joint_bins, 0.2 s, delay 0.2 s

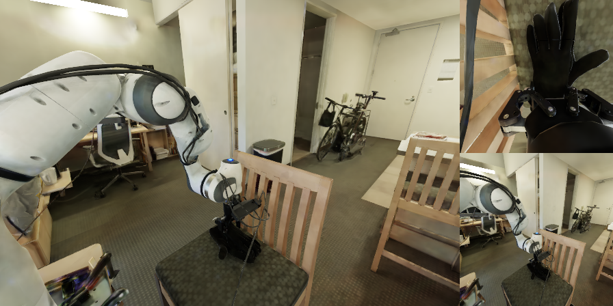R joints 6 53 3 -106 -3 160 -78, 593 102 39, 0 0 -100, -100 0 0, 71. Camera 162 -405 658, 61 71 -34, 75 -66 -3

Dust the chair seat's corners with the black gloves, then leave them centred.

130 118 128 113 128 133 131 90
